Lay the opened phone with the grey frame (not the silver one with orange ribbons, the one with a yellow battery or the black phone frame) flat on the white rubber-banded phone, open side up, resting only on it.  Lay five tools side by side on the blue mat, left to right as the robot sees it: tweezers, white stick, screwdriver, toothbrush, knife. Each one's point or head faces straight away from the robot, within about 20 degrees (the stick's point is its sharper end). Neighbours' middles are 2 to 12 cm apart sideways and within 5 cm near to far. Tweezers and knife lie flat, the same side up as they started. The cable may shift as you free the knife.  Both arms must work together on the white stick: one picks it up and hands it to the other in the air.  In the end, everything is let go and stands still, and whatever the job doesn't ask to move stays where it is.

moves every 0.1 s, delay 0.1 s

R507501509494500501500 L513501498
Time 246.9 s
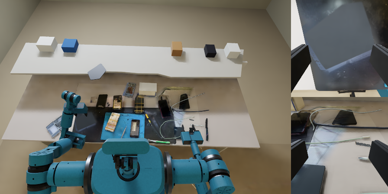C558 R591808378497538593600500504073e601788235 L384804393503600503600497502072e378779337

R512501520489501502500 L524502495501500500500
R525499532480501502489 L543503493502501498500
R535501538471501504489e597500621 L555505490502501498500
R545495530467502502486e591479628 L560505489502501498500
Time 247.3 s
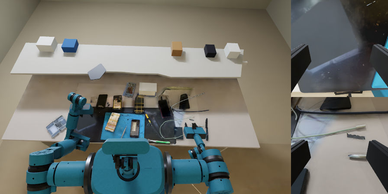C558 R600813386497563578600505500065e618792257 L398805392505600505600495502072e387781336

R553496515463503500489 L561505489502501497500
R549496494464504502487 L561506489502502497500
R546496477467505502490 L560506488501502498500e524504492
R536499469473504501491 L561506488501501498500e519502494
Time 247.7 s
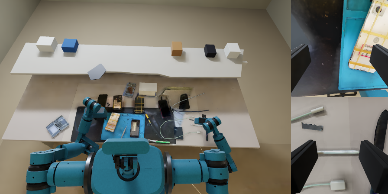C558 R622814386499595531600504491048e643781301 L425807388509599508600491501072e404784332

R525499469480502501493 L559506489502501498500
R516501476486501500495 L559505489502502498500
R509501486492501500500 L560506488502501498500
R502500494496500500500e507492501 L560506488502501498500e514497500
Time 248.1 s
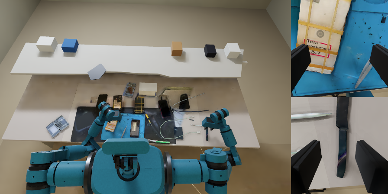C558 R633815373500600502599500486040e649774308 L453810384513599510599487500072e415784329

R497499500e507493501 L560506488502501498500e509494506
R497500501 L552505491502502499500
R497500501 L548505491502502499500
R497500501 L534503494e506494506
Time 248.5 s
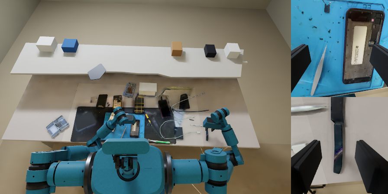C558 R634815372500600499599499486039e651772308 L479812380516598513599484499072e423782329

R497500501 L521502496501500499500e496494512
R498500501 L506501500
hold
L498501501
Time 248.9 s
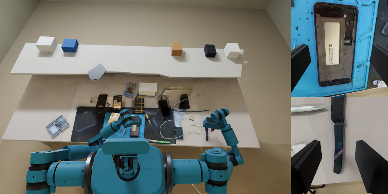C558 R634814372501600499599499486039e651772309 L488812379519597514598481498072e425780331

L498501501
L497501500
L498501500
hold
hold
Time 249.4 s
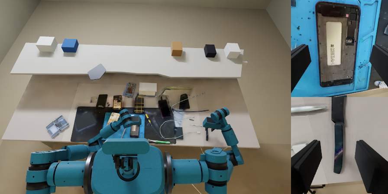C558 R634814372501600499599499486039e651772309 L487813379518597514598482498072e424781330

hold
L498509498500502500500
L497518496500503500500
L497518496
L498515498e487503503
L501510499500501503500e494497508
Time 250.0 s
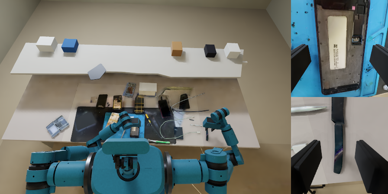C558 R634814372501600499599499486039e651772309 L487819377519597513598482496072e422783329

L502505500500501506500
L503502500
hold
hold
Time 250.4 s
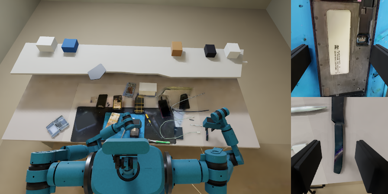C558 R634814372501600499599499486039e651772308 L487822377514598512599487495072e421781331

hold
R500509501500501500493 L505500501
R500519502500501500493 L510499502500500501500
R501522501500500500493 L507501501501500504500
R500522500500500500494 L504503500501500506500
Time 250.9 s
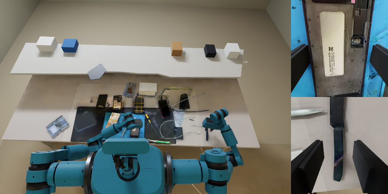C558 R634819374501600500599499485033e650773307 L489822378511599513599489495072e424780332

R500515499 L502504499500500507500
R500509499 L501504500501500508500
R500504500500500500471e505496498 L502502500501501505460
R500501499500500500471e505495499 L501499501500501501460
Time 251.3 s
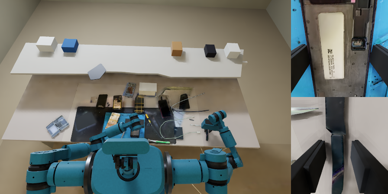C558 R634825374500600500599500485023e650774305 L489823378501599514600500496071e428776334

R500500500 L500500500500500500460
R500500500500500500505 L500500500500500500460
R500500501500500500505 L500499500500500500460
hold
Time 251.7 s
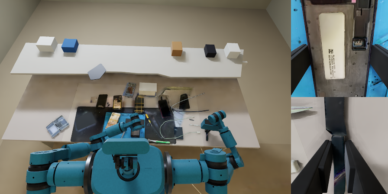C558 R634825374500600500599500485016e650774305 L490823378501599514600500496070e428775335

hold
hold
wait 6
R500499500500500500483
R500499500500500500483
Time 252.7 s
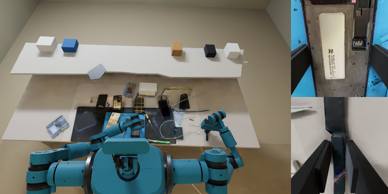C558 R634825373500600500599500486015e650774305 L490823378500599514600500496070e428775335

R500500500500500500489
R500500500500500500489
R500500500500500500489
R500491500 L500491500
R500481500 L500481500
R500479501 L500479501
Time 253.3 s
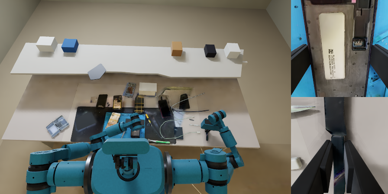C558 R633823373500600500599500486012e651773306 L490821377500599513600500496070e428774336

R500480501 L500480501
R501489501e506493503 L500489501
R501497501e505495500 L500497501
hold
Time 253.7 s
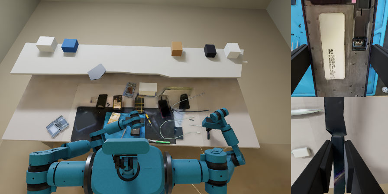C558 R633816373500600500599500485012e652771308 L490814378501599514600500495070e428771339

hold
hold
R488494501 L488496505500501500490
R476488501500499500490 L475493509500503500490
R458488502 L458495515500505500490
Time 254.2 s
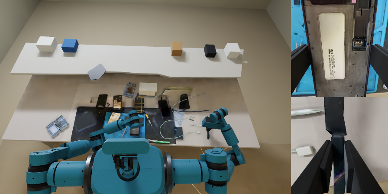C558 R631814373501600500599499485012e651771310 L487813378501599513600499493070e425772340

R444490503500498500490 L446495519500506500490
R438495504500496501490 L440498521500505500490
R437498504501496501490 L440500521500506500490
R437499503 L442502520500506500490e456508500
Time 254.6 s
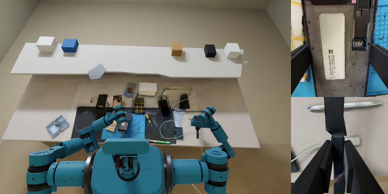C558 R607811373500600500599500488012e638776320 L464811386503599513599499484070e407775344

R436500503500497500490e450515525 L443503520500505500490e458507496
R435500503500496500490e446514524 L465514512
R435500502500497501490 L484524505501501500490
R436499502 L494519500
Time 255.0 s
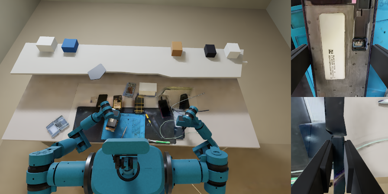C558 R580811374500600500600500492012e618781330 L445815392504599514597499478070e391777343

R436499503500497501490 L497512499
R436499503500496501490 L499505500499500501514e507506493
R436499502 Le509505494
R436499502500497500490
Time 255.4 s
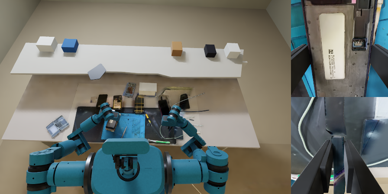C558 R553811374500600500600500495012e597782337 L443819392503599513597500477073e390780340

R437499501500497500490
R437499501500497500490
R437499502500497500490
R437499502500498500490
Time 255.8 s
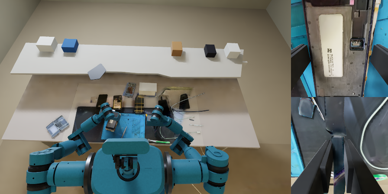C558 R525811374500600499600500499012e576778342 L443819392503599513597500477074e391780339

R437499502500497500490
R444506501 Le503503496
R451513501500498500490 Le504504496
R474521500e493491506
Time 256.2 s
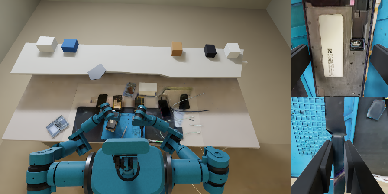C558 R499814374500600499600500502012e559772343 L443819392503599513597500477074e392780339

R494526499e511499506
R503520501
R501510500
R500505500500500500515
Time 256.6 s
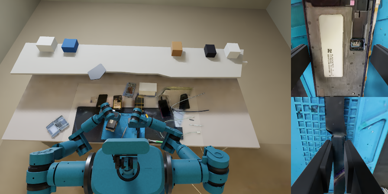C558 R494821374499600500600501503012e558770345 L443819392503599513597500477074e392780339

R501502500500500500515e509493510
R501501500500500500509e508493510
R502500503
hold
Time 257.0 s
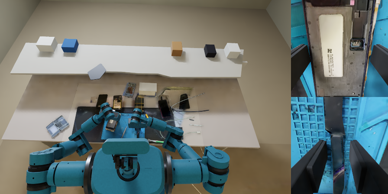C558 R494823374499600500600501503026e560769347 L443819392503599513597500477074e392780339

hold
R500488500 L501488500
R500476500 L500476500
R518473502500507500500 L516481487498501500487
R536474502500514500500e528499510 L531490473496502501487
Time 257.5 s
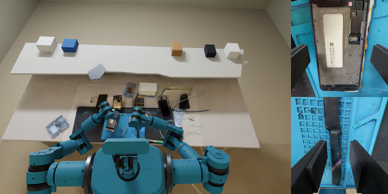C558 R496816374500600499600500501026e562768348 L444814391503599512597500477070e395779340

R549487504500518500500e541507505 L537497467495503501481
R557499506501520500500 L538502465495504501484
R559504503500521500500 L534503468495503501483
R560504503500522500500 L531503472495502501488
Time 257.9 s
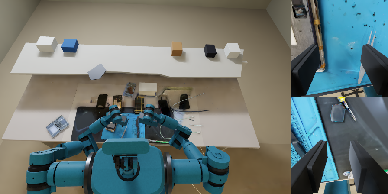C558 R517811376500600500596500472026e577771349 L460813377502600505596500472046e408779338

R559503504500522500500 L522502480497502501490
R559503503500521500500 L514501487498502501494
R560503503500521500500 L507500494e501497503
R559503503499521500500 Le496498505
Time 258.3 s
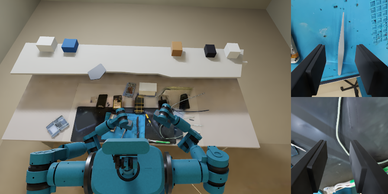C558 R543812379499600500582501442026e594777343 L469814370500600500595500470035e416779336

R559502503500522500500e529511480
R559502503500522500500e527510479
R558503502499521501500
R559503503500521500500
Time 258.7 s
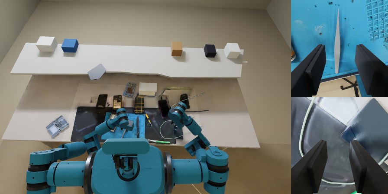C558 R569813381499600500558500419026e608781335 L469814369500600499595500469035e416778337

R559503503500522500500
R559502503500522500500
R560502503500522500500
R560502503500522500500e520500486
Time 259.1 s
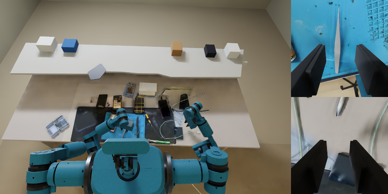C558 R595814383499600500528500404026e622781329 L469814369500600499595500469035e416778337

R553502502500519500500e515499489
R545502502499516500500
R532501501499512500500 Le495499503
R521501500500508500500 Le495499504
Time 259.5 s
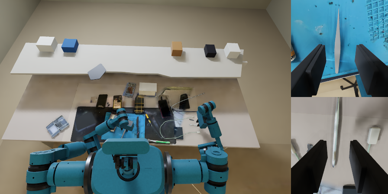C558 R616815384499600499501499400026e629780324 L469814369500600499595500470035e416778337

R510501501500504500500
R502500500
hold
hold
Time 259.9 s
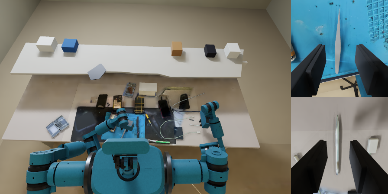C558 R620815385499600499496499400026e631780324 L469814369500600499595500470035e415778338

R490504501
R480507502
R473509503
R470511503
R478515502500500500493 L496508494500502500493
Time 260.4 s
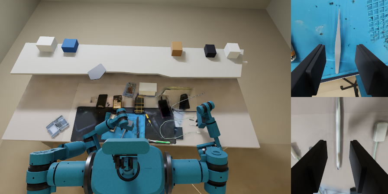C558 R612818386500600500495500400026e627782324 L469814369500600499595500470035e414778338

R488518501500500500493 L492516489500504499493
R495514499 L493520491500504500492
R499509499 L496521494500502501494
R500505500500500500492 L498515497
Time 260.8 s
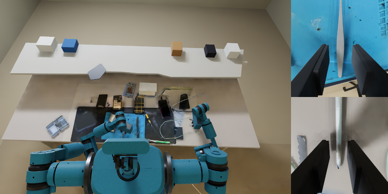C558 R608824386500600500495500400020e623784323 L467820366501600500594499466026e411781335

R500502499500500500492 L499509499e502507490
R500501500500500500484 L500504500500500500475e504505492
R500501500500500500486 L501501499500500499475
L500500500500500500488
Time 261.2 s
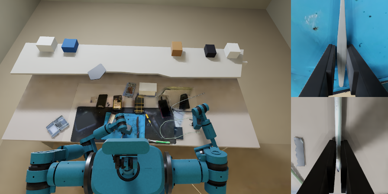C558 R608825386500600500495500400005e623784322 L467824366500600500594500466011e410784332

L499501500500500500492
L500500500500500500492
L500500499500500500492
R500491500 L500491500
R500481500 L500482500
R500479501 L500480500
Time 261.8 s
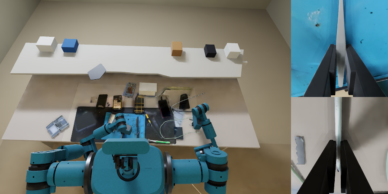C558 R608823386500600500495500400005e623784323 L466822365500600500594500465009e410783333

R500480501 L501479501
R500489501 L501488500
R500497501 L501497500
hold
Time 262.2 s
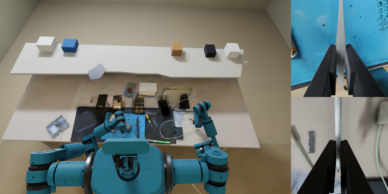C558 R608816386500600500495500400005e623782327 L466815366500600500594500465009e413781335

Re495502501
R488497499500495502496 L495501508500493500492
R476493498500491504496e494499506 L489501516500485500492
R462489498501485505496 L484504523499477500493
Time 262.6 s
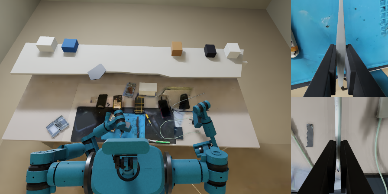C558 R604815385498600500500500400005e621783327 L465815368500600500596500473009e413781335

R450486497501480507496 L481507528499471500492
R444490496502479508496 L487514517500482500492
R442494497503478508496 L496520504500496500492e486504500
R442495496503478508496 L498516501e487501503
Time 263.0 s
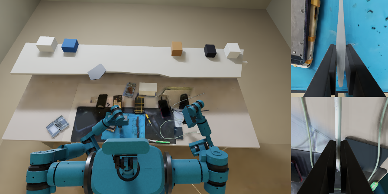C558 R582811383487599499529503404005e613783331 L459819376501600500600499503009e411782335

R442495496504479509496 L498509501
R442496496505478509496e470506502 L499505500500499500514
R442496496506478508496e469506502 L499502500500499500513
R441496495506479509496 L500501500500500500507
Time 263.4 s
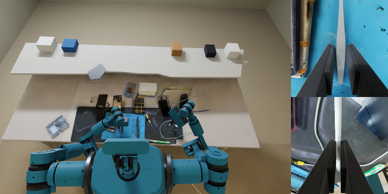C558 R557809381474597499559515420005e602785333 L459823377501600500600499503018e408782335

R442496495507479509496
R442495496508480508496 L500490500e498495508
R442496496508480508496 L500479500e500491512
R442496496509480508496 L509467506501500493500
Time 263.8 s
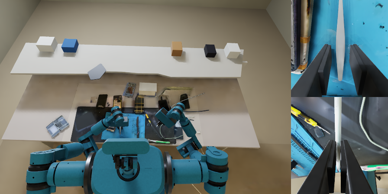C558 R531807379461592499577532446005e592786333 L459821376501600499600499503021e408781336

R443496495510480508496 L518459509501500486500
R443496495510480509496 L530463515500500477500
R443496496511481509496 L540469520500500469500e485499505
R449496496510484507496 L535475518500500472506e480501503
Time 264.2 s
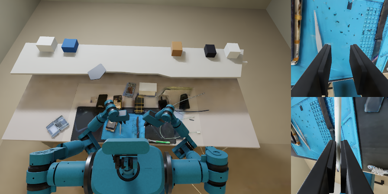C558 R505805376449586499584550478005e584785333 L469805381528596500596472503021e408779339

R456496496509486506496 L527480517500500477506
R469497498507490504496 L519486511500499484500
R480499499504494502496 L512492507500499490500e487501502
R491499501503497501496e504496505 L506497503500500495500e487498504
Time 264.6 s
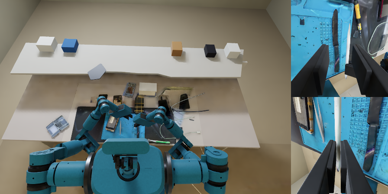C558 R488804374442581498581558499005e578785333 L481796388557582501582443503027e403780339

R499499501e507497505
R502500502
hold
hold
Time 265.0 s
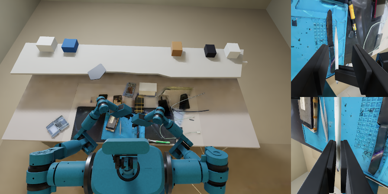C558 R486803373441581498581559502005e578784335 L481796388559580502580441502027e400780339

L502506500
L504512500
L506515500500501500493
L508517500500501500493e490500501
L507513499500500500494e487499504
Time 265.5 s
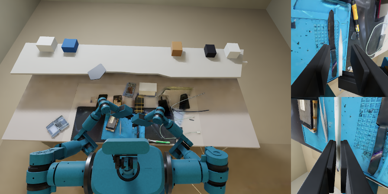C558 R486804374441581498581559502005e578784335 L484801389559580501580441502023e400780338

L504510499
L502505500500501500480
L500501500500501500481
L500500500500500500493
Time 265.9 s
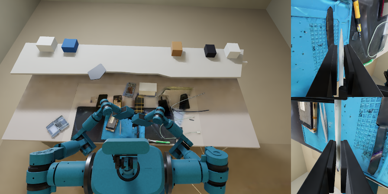C558 R486804374441581498581559502005e578784335 L486804388560580501580440502006e398780338

hold
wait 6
R500500500499500500516
R500500500500500500516
R500500500500500500508
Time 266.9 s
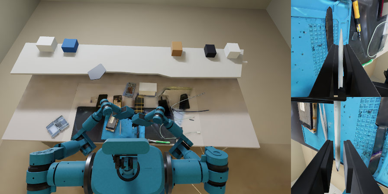C558 R486803374441581498581559502015e578784335 L486804388560580501580440501005e398780338

hold
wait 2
R509490499499502500500 L493504500500500508496
R518481498498503499500 L485509499500500515496
R530492491490517493500 L476513499501500524496
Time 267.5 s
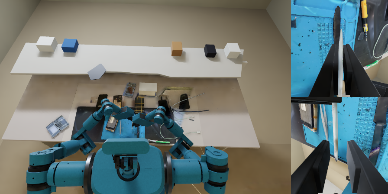C558 R488801373441581498581559500020e578784335 L483806388552585501585448502005e399778341

R540506482481531486500 L468518498500500533496
R540512478481534486507e500506492 L471520498501500532496e521476520
R538513479483535486507e500507490 L474523499501500528496
R539515478485537485506 L485522500500500515496
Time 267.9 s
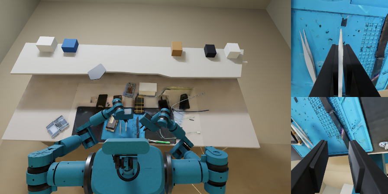C558 R506803366459591499578535449025e578785333 L469815387509600500600491503005e405770348

R539514478487538485500 L497520500500500503496
R538514477489538486500 L500514499e504510490
R538514478492539486500 L500509499e507509490
R534513479494535487506 L501505499500500500514
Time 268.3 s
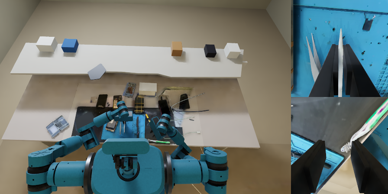C558 R525810358482598500537507407029e575790324 L467822387500600500600500503005e408770348

R530512481496532488506e500508483 L500502499500500500514
R522509486498523491500e505505490 L500500500500500500506
R515505492500513494500
R507503496500507497500
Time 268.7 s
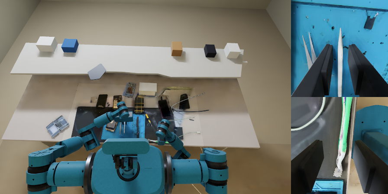C558 R536813351498600500496500400035e574793318 L467823387500600500600500503018e408771346

R501501499
hold
hold
R498508498500500500496 L500488500
R497516496 L499475500
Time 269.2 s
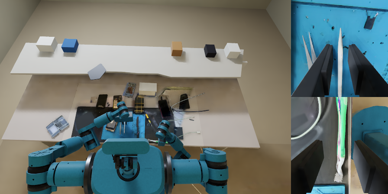C558 R537815350500600500492500400034e574793316 L467823386500600500600500503018e408771347

R500519497499499500493 L482470501
R500520498500499500494 L464469501
R501515499 L450480501
R501509499e510501500 L442490501
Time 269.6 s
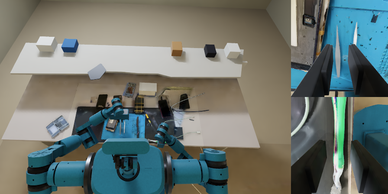C558 R537822349499600500493500400028e578795312 L457810386501600500600499503018e402770348

R501504499499500500473e508499503 L439493501
R502501500499500500473 L439494501e460509491
R500500501500500500486 L445495501e466507490
R500500500500500500489 L453496500
